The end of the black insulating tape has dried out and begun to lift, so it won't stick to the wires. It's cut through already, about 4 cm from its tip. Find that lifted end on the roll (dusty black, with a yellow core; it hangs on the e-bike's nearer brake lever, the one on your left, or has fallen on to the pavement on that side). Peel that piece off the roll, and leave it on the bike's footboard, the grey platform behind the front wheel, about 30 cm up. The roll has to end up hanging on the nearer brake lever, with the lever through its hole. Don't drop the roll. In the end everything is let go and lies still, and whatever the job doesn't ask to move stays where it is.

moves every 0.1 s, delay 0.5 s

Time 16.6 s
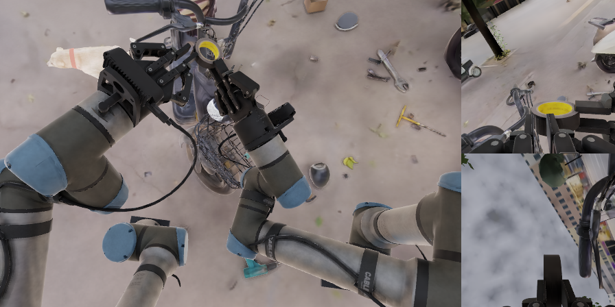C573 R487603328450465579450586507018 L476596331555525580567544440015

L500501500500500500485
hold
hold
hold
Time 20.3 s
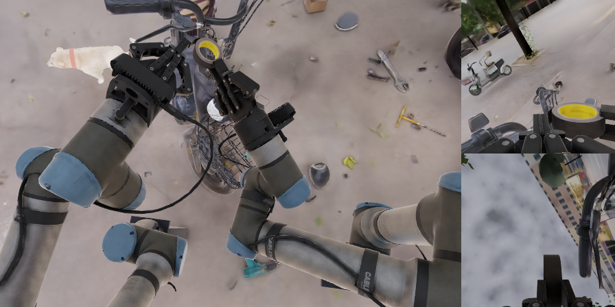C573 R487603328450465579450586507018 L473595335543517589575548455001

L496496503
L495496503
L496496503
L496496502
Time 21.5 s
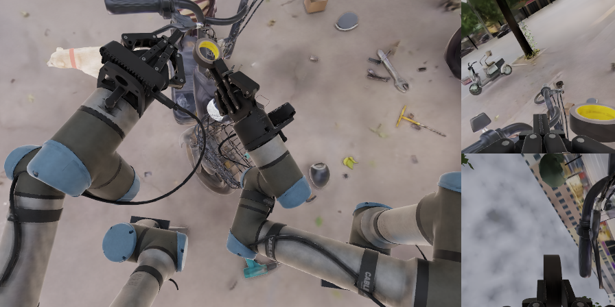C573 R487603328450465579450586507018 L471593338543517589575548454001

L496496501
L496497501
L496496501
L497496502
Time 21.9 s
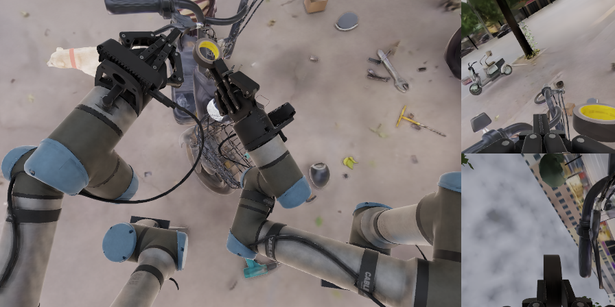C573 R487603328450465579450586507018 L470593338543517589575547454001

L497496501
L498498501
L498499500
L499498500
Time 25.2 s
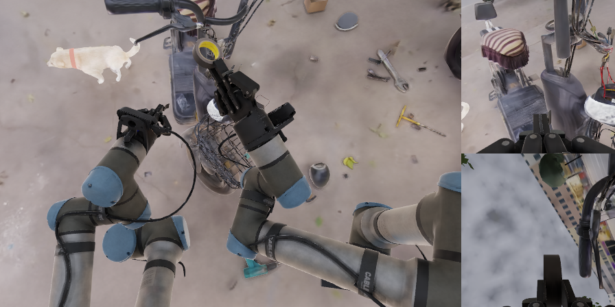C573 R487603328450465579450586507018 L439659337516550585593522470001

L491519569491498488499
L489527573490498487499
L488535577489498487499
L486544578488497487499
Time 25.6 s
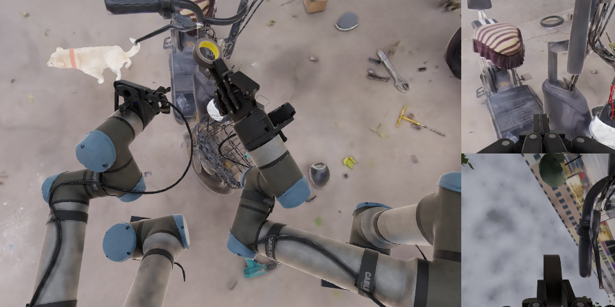C573 R487603328450465579450586507018 L439659353521555581595509469001

L484553578488497487499
L483563576488496486499
L483572573488496486499
L483580568488496486499
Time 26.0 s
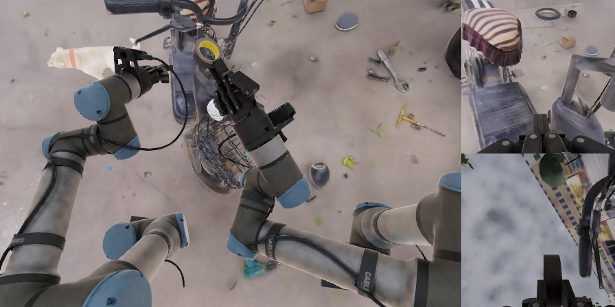C573 R487603328450465579450586507018 L437667378528561574595491471001

L482586562488496486499
L483592555488495486499
L484595548489495487499
L486597539489495487499
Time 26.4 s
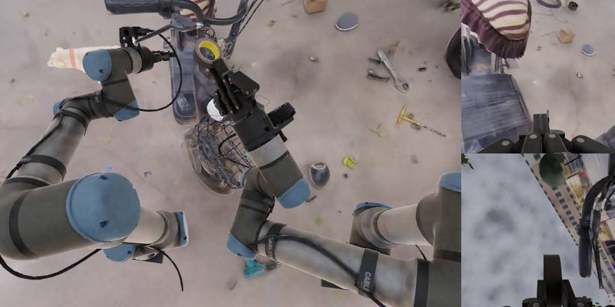C573 R487603328450465579450586507018 L432687406536566566593471478001

L487596531490496488499
L489593524490496488499
L491589518491496490499
L492582511491496491499
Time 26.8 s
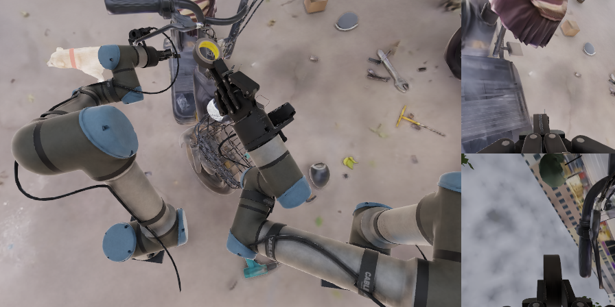C573 R487603328450465579450586507018 L427718429545569557587453488001

L494573506492496492499
L495562503494497493499
L497551501495497494499
L497538499496498496499
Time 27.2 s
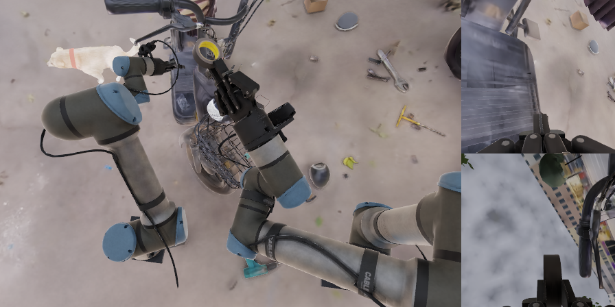C573 R487603328450465579450586507018 L423752440553568551579439499001

L497523499497498497499
L497511499
L498503500
L498501500
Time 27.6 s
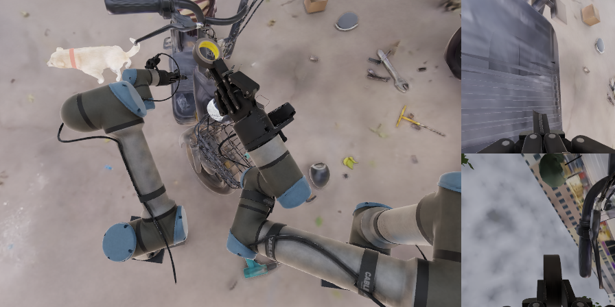C573 R487603328450465579450586507018 L422778442557567547573432509001

L498501500
L498501500
L498501500
hold
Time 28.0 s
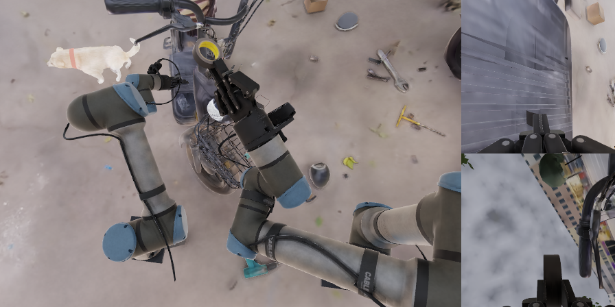C573 R487603328450465579450586507018 L421786442558567546571430512001

hold
hold
hold
hold
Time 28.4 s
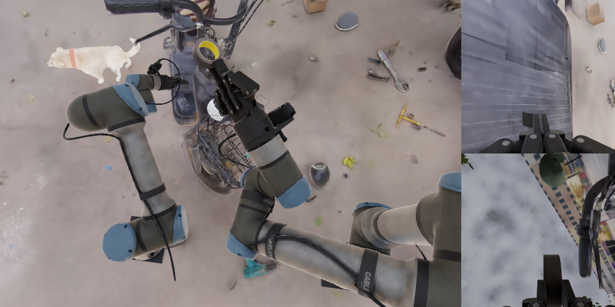C573 R487603328450465579450586507018 L421786442558567546571430512001

hold
hold
hold
hold
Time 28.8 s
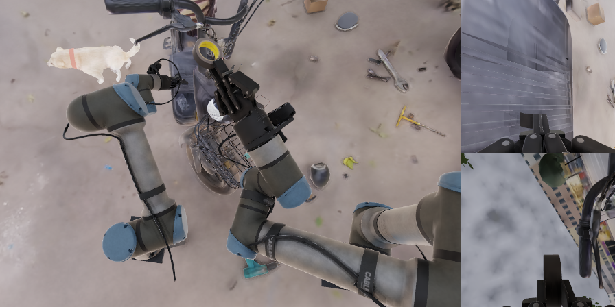C573 R487603328450465579450586507018 L421786442558567546570430512001

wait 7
L502504500
L504509501
L505511501
L507511501
L507510501
L506509501
L504507500
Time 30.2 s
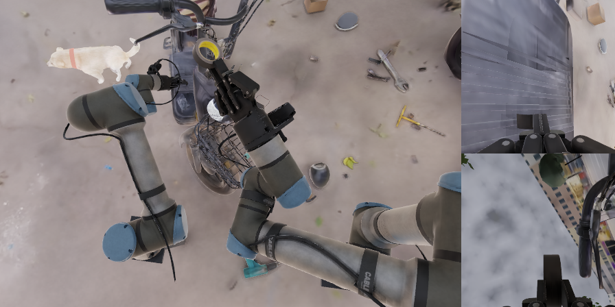C573 R487603328450465579450586507018 L421787442558567546570430513000

L504506500
L503504500
L503501500
L503500500501501501522
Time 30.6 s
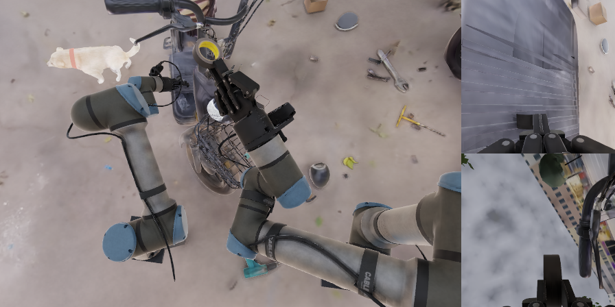C573 R487603328450465579450586507018 L422791443558567546570430513000

L503499500501501501522
L504499500501501500521
L504500499500501500508
L501495498
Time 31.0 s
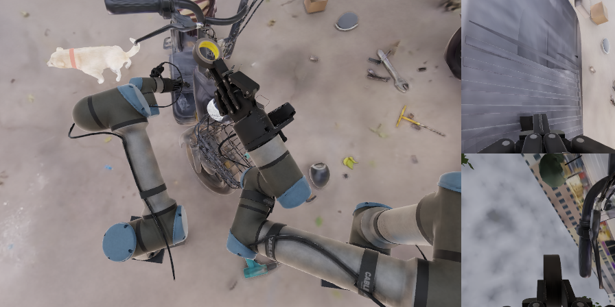C573 R487603328450465579450586507018 L422793443558567546570430513000

L496492496
L494486495
L491485496
L490485496
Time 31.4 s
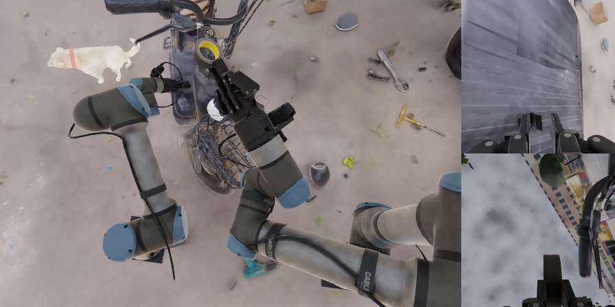C573 R487603328450465579450586507018 L422793443558567546571430512022

L490486496
L490486495
L490486495
L490485495
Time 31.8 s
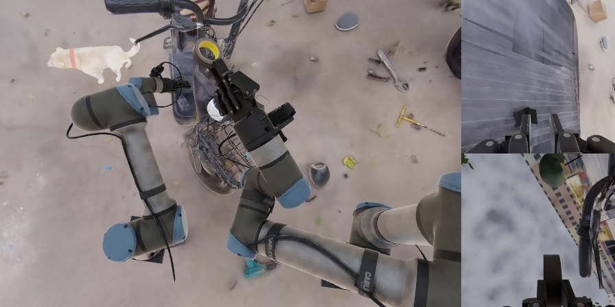C573 R487603328450465579450586507018 L422790441559567545571430512022

L490485496
L493490498
L495495500
L497498501
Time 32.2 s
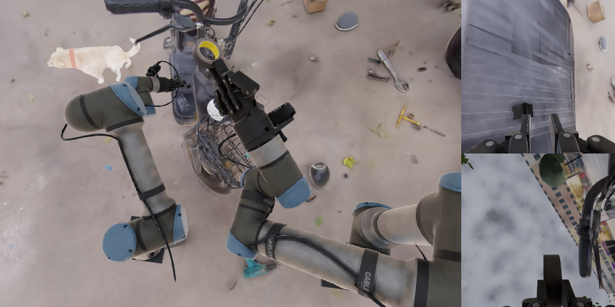C573 R487603328450465579450586507018 L419786439559567545571430512022

L497498501
L497498501
L498498501
L499498500
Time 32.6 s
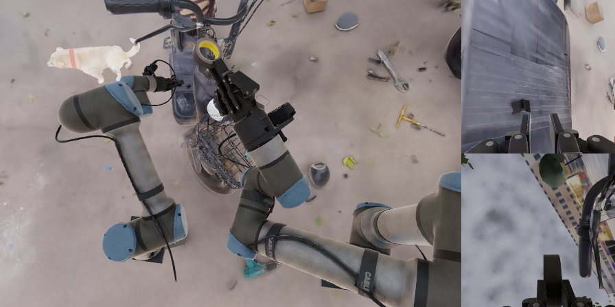C573 R487603328450465579450586507018 L417782438559567545571430512022

hold
hold
hold
hold
R498500500500500499490
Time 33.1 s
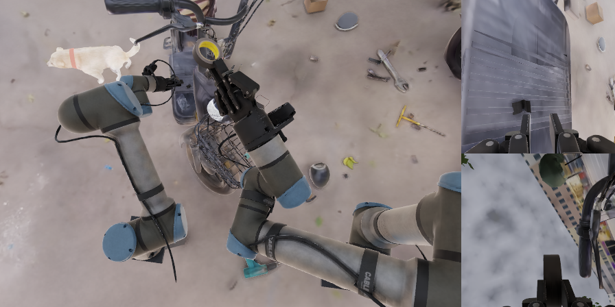C573 R487603328450465579450586507018 L417782438559567546571430512022

R493499501501501495490
R486498502503502490490
R478497503505504484490
R471497503507504479490
R465497503509505474490
R462497503510504470490
R459497503511504467490
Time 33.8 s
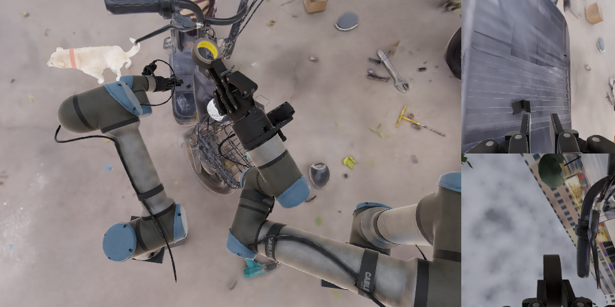C573 R486603329450466579454588508018 L417782438559567546571430512022

R459497502512503465490
R458497501514503463490
R459498500515502462490
R460499499515501462490
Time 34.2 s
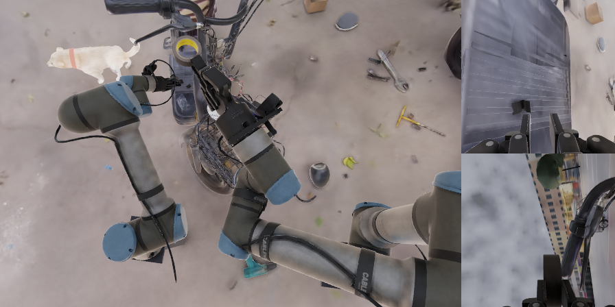C573 R475602330446474580480596518018 L417782438559567546571430512022

R464500498515499463490
R467501497515498464490
R470501497514497466490
R473501496513496469490
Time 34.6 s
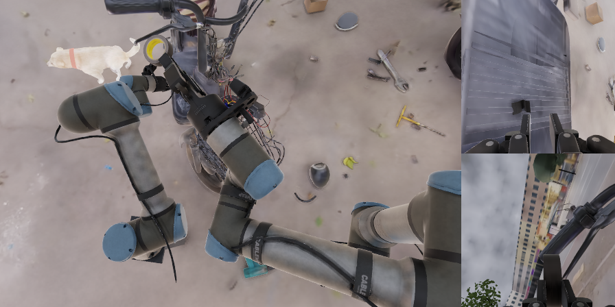C573 R460601331440488579525591533018 L417782438559567546571430512022

R477501496512496472490
R482502496511496476490
R486502496509496480490
R490501497506497485490
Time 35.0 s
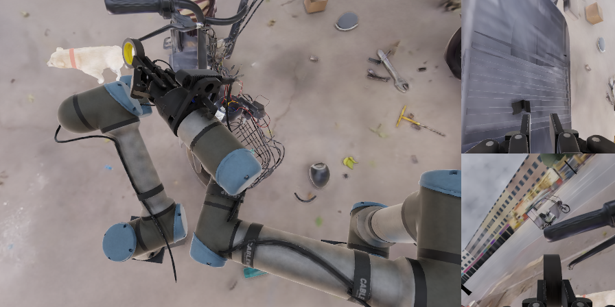C573 R447602331437502578562562548018 L417782438559567546571430512022

R493500498504498491490
R497500499502499496490
hold
hold
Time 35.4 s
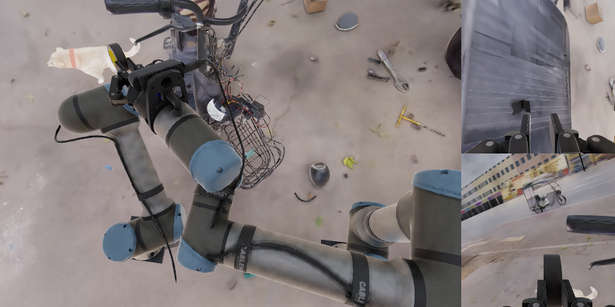C573 R440602330436513576575530558018 L417782438559567546571430512022

hold
hold
R502501505
R505502510
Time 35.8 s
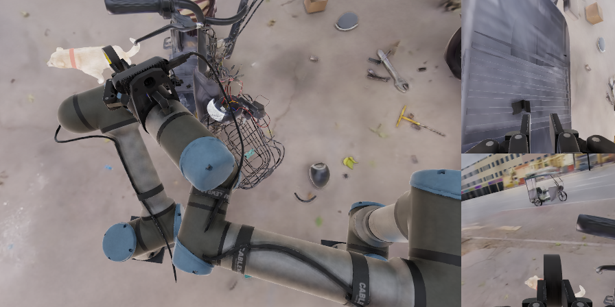C573 R437602329436517575577519561018 L417782438559567546571430512022

R506502514
R506503514
R505503514
R506503514
R506503514
R507503513
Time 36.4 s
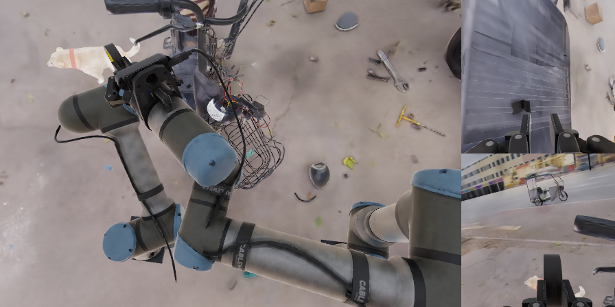C573 R438603331436517575577519561018 L417782438559567546571430512022

R508503513
R509504512
R509504512
R509504511
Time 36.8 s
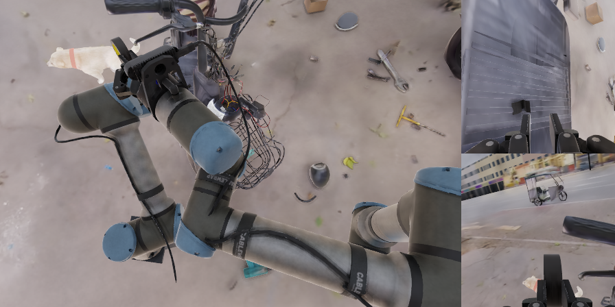C573 R441604336436517575577519561018 L417782438559567546571430512022

R510503511
R511503511
R511503511
R511503511
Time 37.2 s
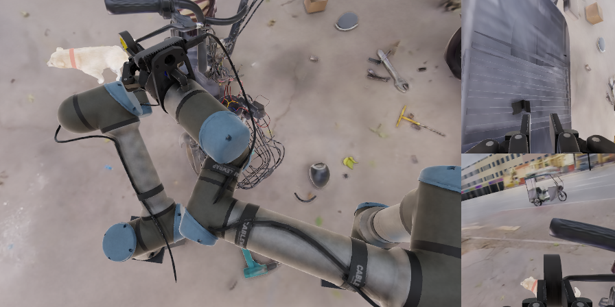C573 R444605340436517575577519561018 L417782438559567546571430512022

R510503510
R511503510
R510504509
R509506508
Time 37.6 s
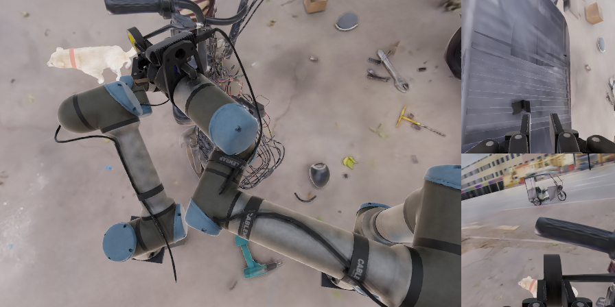C573 R447606344436517575577519561018 L417782438559567546571430512022

R507507506
R505508506
R503507504
R502506503
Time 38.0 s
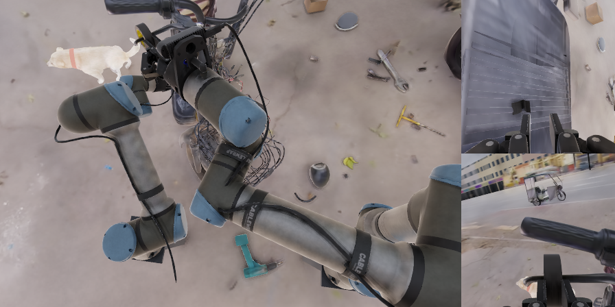C573 R451608348436517575577519561018 L417782438559567546571430512022

R500504501
R500502501
R499500500500500500522
R500500500500500500522
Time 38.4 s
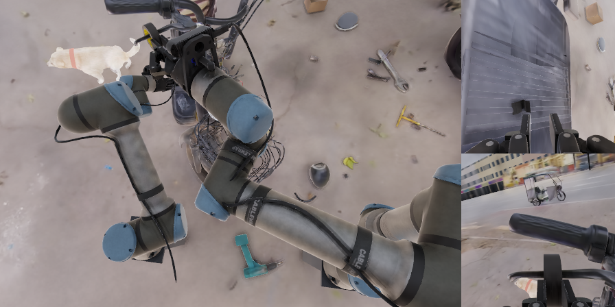C573 R454610350436517575577519561018 L417782438559567546571430512022

R500500500500500500522
R500500500500500500514
R502497498
R504494495
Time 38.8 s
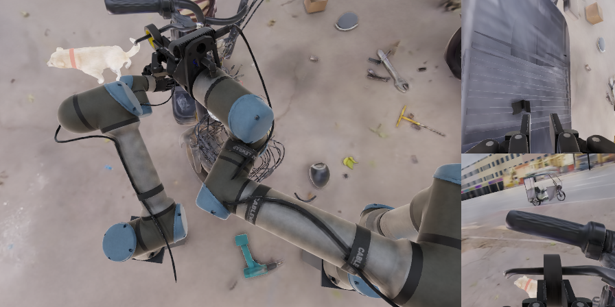C573 R454611351436517575577519561018 L417782438559567546571430512022

R506491493
R507491492
R507491492
R507492492
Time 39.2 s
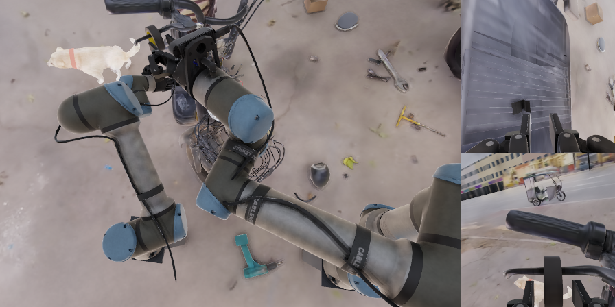C573 R454611351436517575577519561039 L417782438559567546571430512022

R506492493
R506492493
R506491492
R507491492
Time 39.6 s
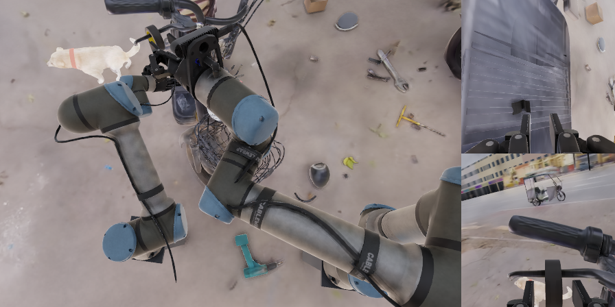C573 R456608348436517575577519561039 L417782438559567546571430512022

R507491492
R507492493
R504495495
R502498498
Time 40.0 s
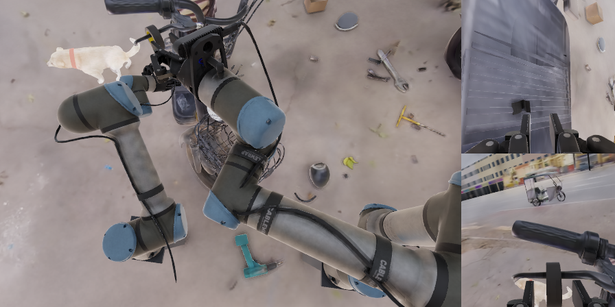C573 R458605346436517575577519561039 L417782438559567546571430512022

hold
hold
hold
hold
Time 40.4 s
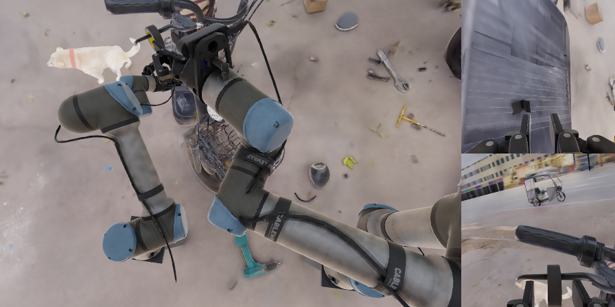C573 R460602343436517575577519561039 L417782438559567546571430512022

hold
hold
hold
hold
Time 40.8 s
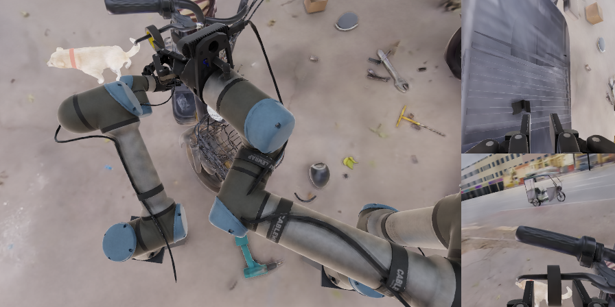C573 R461602343436517575577519561039 L417782438559567546571430512022

hold
hold
hold
hold
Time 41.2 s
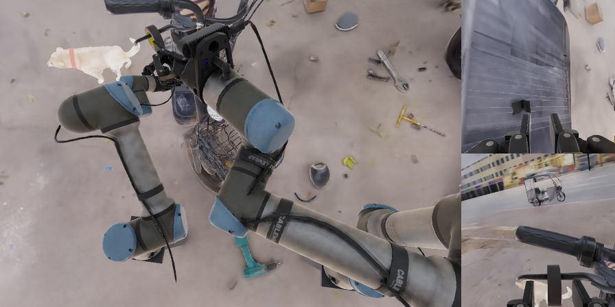C573 R461602343436517575577519561039 L417782438559567546571430512022

done
